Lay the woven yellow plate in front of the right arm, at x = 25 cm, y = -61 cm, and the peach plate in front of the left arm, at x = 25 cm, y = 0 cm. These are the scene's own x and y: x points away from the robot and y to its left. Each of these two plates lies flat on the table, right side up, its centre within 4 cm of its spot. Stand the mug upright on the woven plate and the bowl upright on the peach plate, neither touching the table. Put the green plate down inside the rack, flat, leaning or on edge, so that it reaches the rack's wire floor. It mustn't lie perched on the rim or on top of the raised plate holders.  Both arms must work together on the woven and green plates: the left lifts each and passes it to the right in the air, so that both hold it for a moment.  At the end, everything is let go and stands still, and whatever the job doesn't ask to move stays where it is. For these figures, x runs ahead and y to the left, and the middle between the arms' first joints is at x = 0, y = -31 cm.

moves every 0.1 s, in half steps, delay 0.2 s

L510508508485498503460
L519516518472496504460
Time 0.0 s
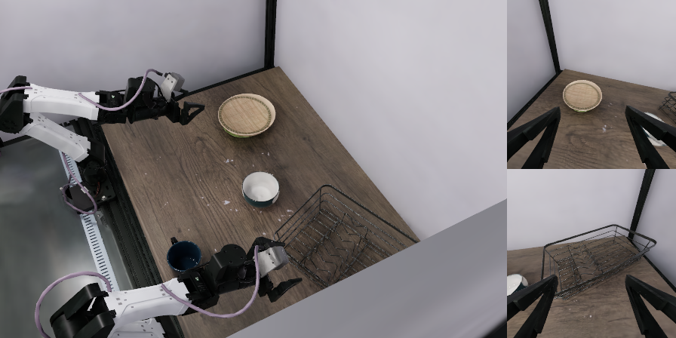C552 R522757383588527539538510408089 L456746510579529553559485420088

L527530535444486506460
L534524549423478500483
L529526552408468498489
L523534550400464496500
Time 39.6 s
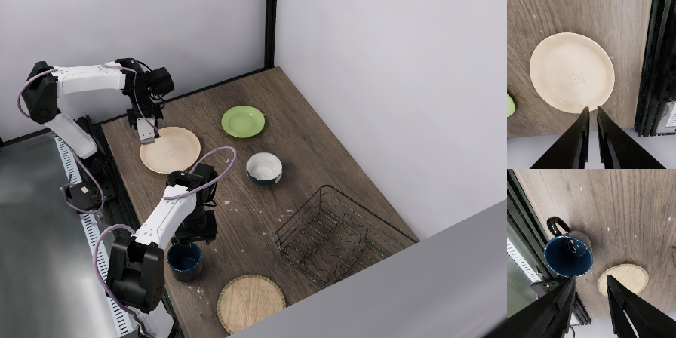C552 R463773404499600498598501521039 L422774504504600502404505472039

L668460479496518491500
L678464470496518486500
L679474452496518483500
L677480442495516484500
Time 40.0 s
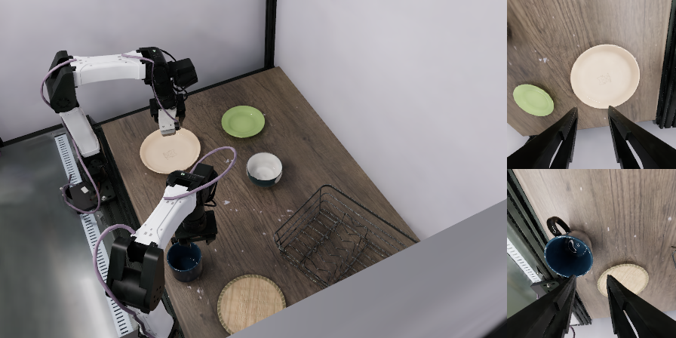C552 R463773404499600498598501520039 L445768503507600502401507484040

L672492426495516484500
L671500415495516484500
L658508406494516483500
L653510402493514478500
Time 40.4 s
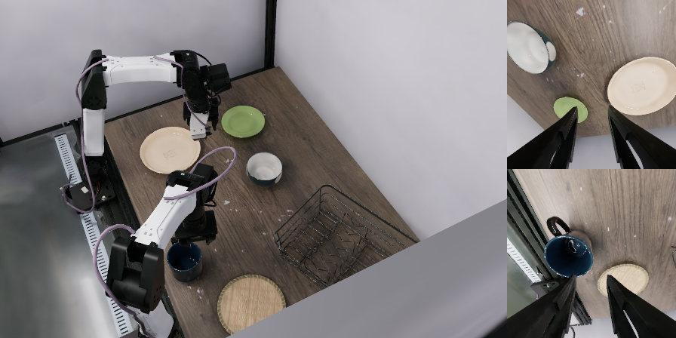C552 R463773404499600498598501520039 L471766494513599501401513497040

L611538432495508489500
L577566461498504497500
L548572483
L542566494
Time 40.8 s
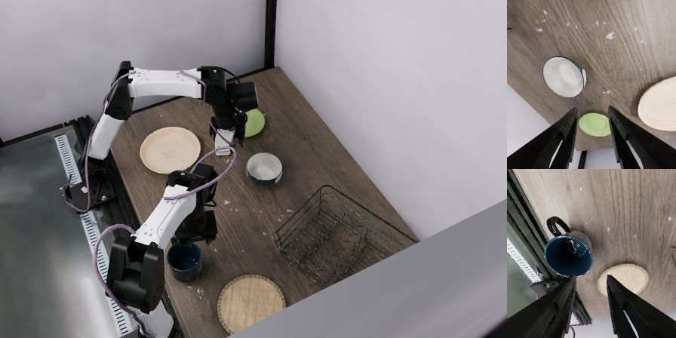C552 R463773404499600498598501520039 L487772482515599499401515506040

L533542495498496494500
L527526494498496494500
L523516495499496496500
L520514494
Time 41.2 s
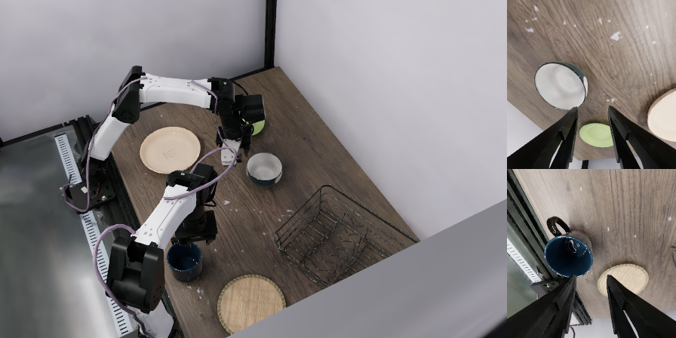C552 R463773404499600498598501520039 L489779482514599499401514506040

L517514494
L517514494
L517510496
L513504498
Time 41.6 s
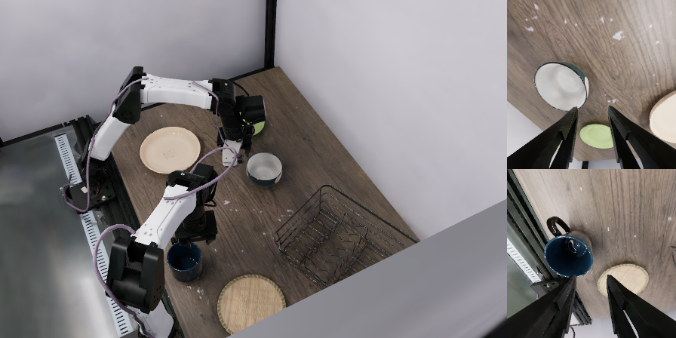C552 R463773404499600498598501520039 L490780482514599499401514505040

L509498499
L506494498
L503494498
L503494498
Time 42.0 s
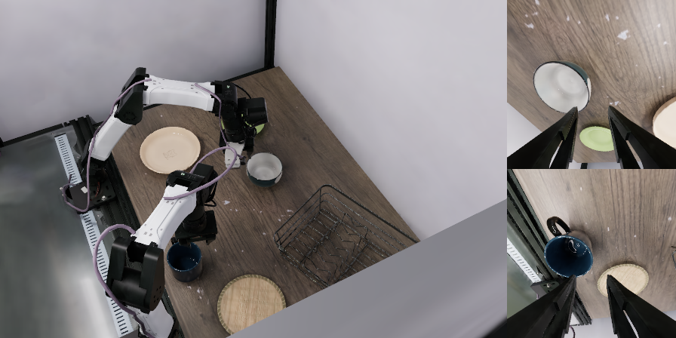C552 R463773404499600498598501520039 L491781483515599499401515503040

L503494498
L502494499
L502496499
hold
hold
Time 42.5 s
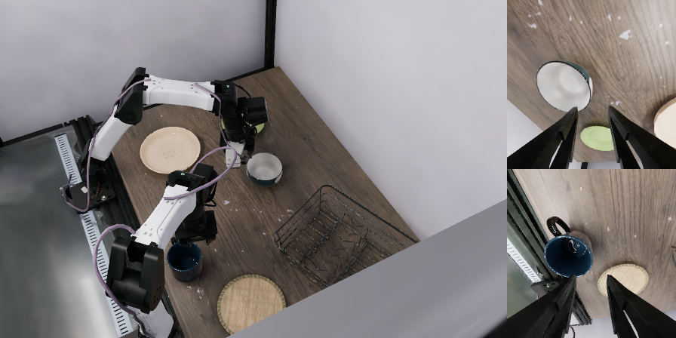C552 R463773404499600498598501520039 L492781483516599499401516503040

L506520498
L513542498
L518566498
L515584497
L508582497
L502570499
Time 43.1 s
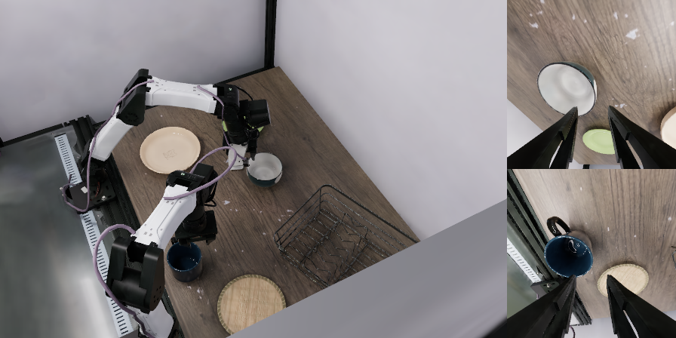C552 R463773404499600498598501520039 L494784482517599499402517504040

L503546501
L498530501
L494522502
L489522502
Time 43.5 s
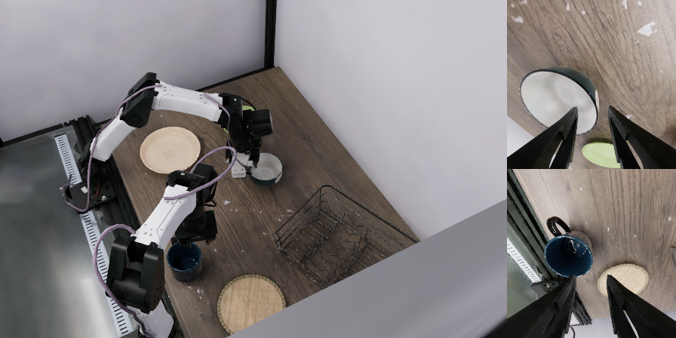C552 R463773404499600498598501520039 L496792482517598499402517504040

L487522502
L484522501499500506500
L487518502499500506460
L491512501499500503460
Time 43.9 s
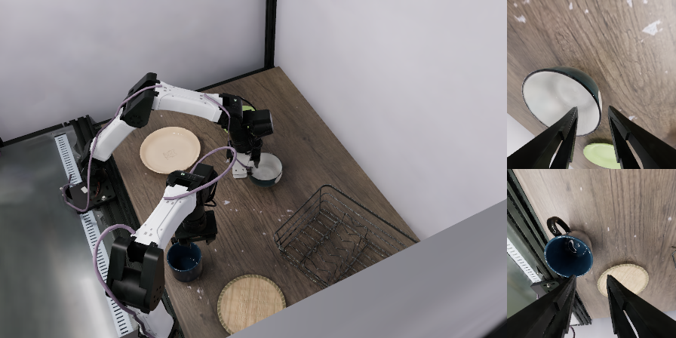C552 R463773404499600498598501520039 L496793482517599499402517504040

L498502501500500500477
L503496501499500498494
L506492501498500497494
L506492501498500497494
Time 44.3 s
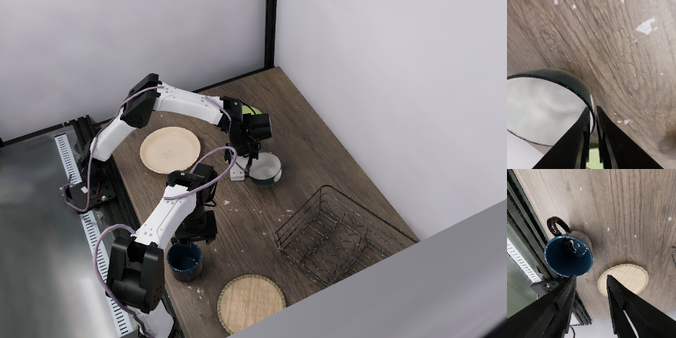C552 R463773404499600498598501520039 L494796482514599499401514504007

L510450501500500493494
L516410499500500488494
L497370517500496488494
L479338538501490487494
L427356560501482494494
L378372584501474502494
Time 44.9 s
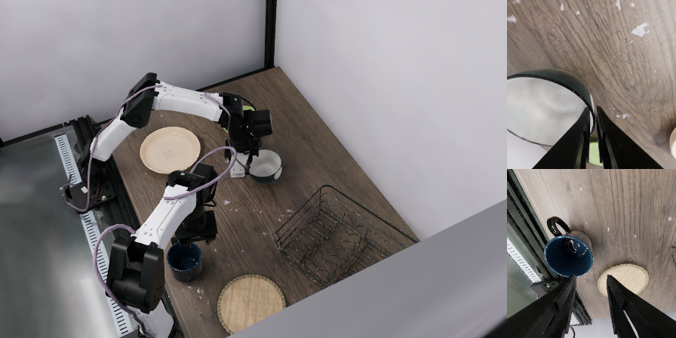C552 R463773404499600498598501520039 L494789482514599500401514504007

L345392592502468503494
L332414586503466505494
L331436570503466505494
L334450556503466505494
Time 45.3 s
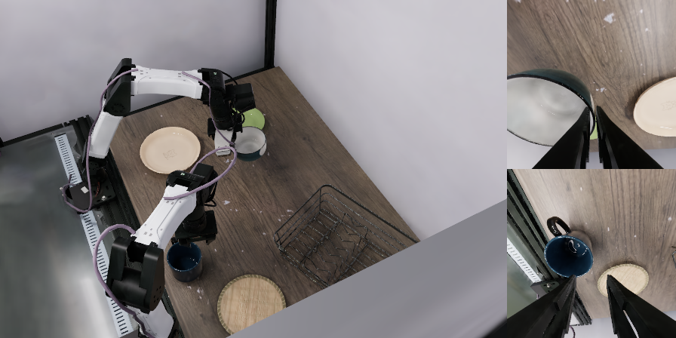C552 R463773404499600498598501520039 L475775495511599501401511490007

L334464542502466503494
L331472534502466503494
L330488521502466503494
L328498512501466504494
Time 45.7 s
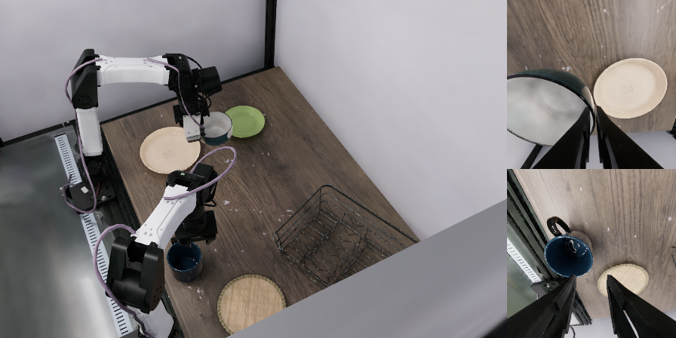C552 R463773404499600498598501520039 L449771501507600503404508474007

L353510505501468502494
L378516503504472499494
L420538495499480503494
L447558489494488509494
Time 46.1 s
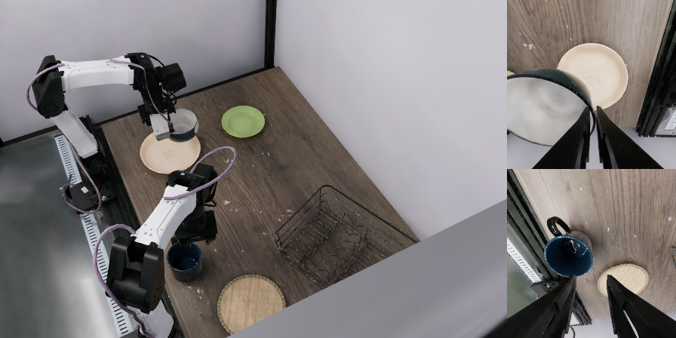C552 R463773404499600498598501520039 L425773502505600503409505459007

L481562496493492507494
L499558503495494503494
L510534508
L513514508501496494494
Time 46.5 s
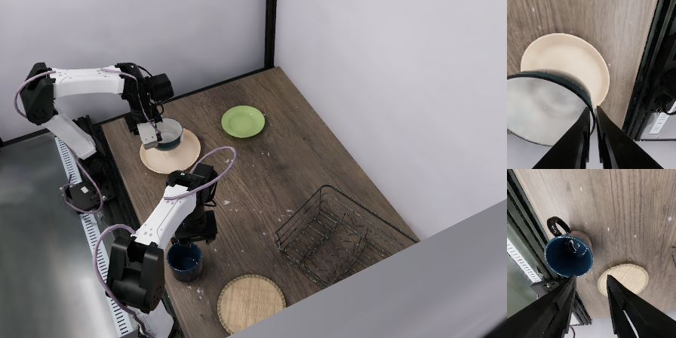C552 R463773404499600498598501520039 L417782500498600500410498456007

L510500508501496494494
L505498504
hold
hold
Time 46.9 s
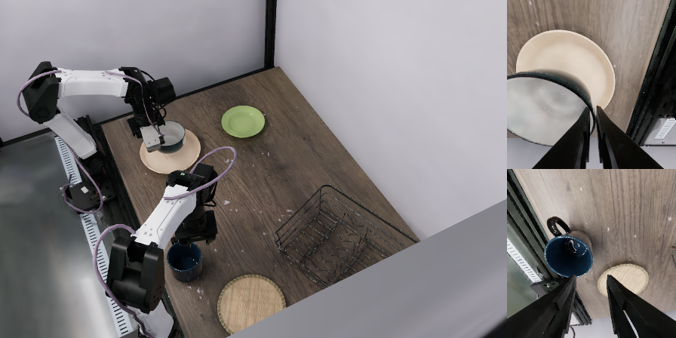C552 R463773404499600498598501520039 L419784501500600501410501455007

hold
hold
hold
hold
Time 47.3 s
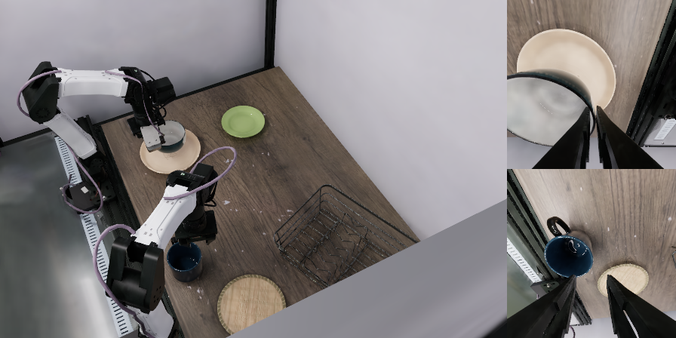C552 R463773404499600498598501520039 L419784501500600501411501454007

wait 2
R499526503 L500516500
R499552503 L500534500
R498580501 L500546500
R497602495 L501552502
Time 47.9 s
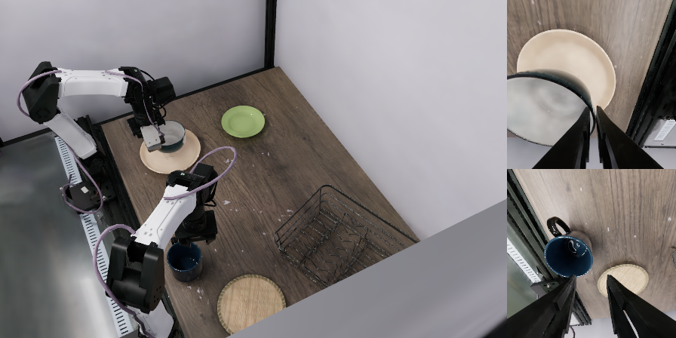C552 R464774405500600500598500521039 L418785501500600500411500454007

R498592497 L508544505
R501576502 L509538506
R501548502 L509524506
R500530500 L508514505
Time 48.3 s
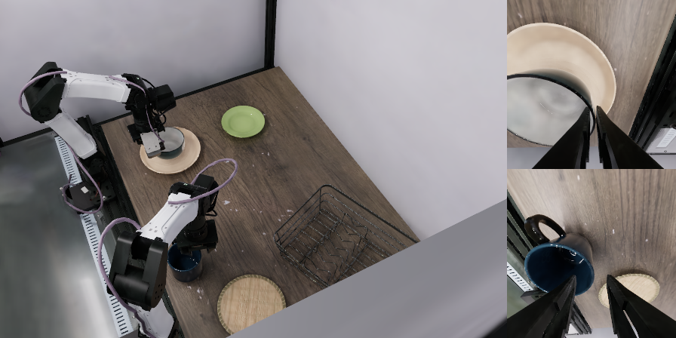C552 R463786404499600498598501521039 L417792500499600500411499454007

R498522494 L507508503
R497520488 L504506502
R496520486 L500506500500500500530
R495520484494500502500 L500506500498500501530
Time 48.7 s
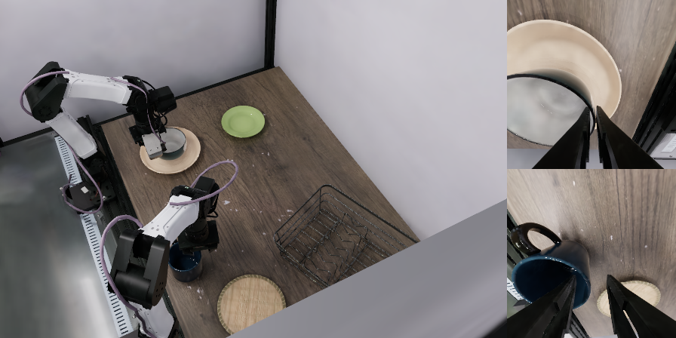C552 R464787406500600501598499521039 L418793501501600501411501454007

R495518484494500502500 L499506498498500501525
R498510489 L493506497
R499504496 L492506495
L492504495
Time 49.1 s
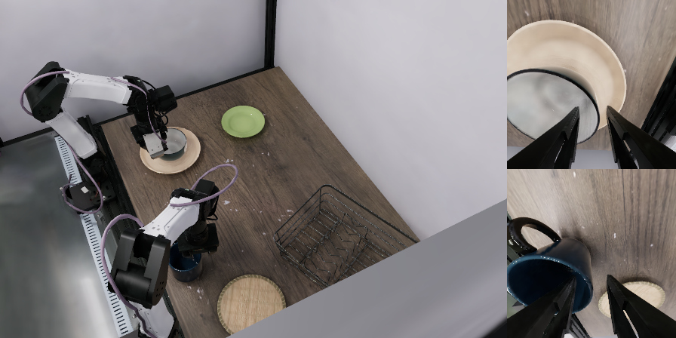C552 R463790404500600499598501521039 L420793501503600501411503454036

R500500500500500500461 L493504497
R500500500500500500461 L494502499
R499500498500500500477 L496502498
R500500500500500500494 L496500498
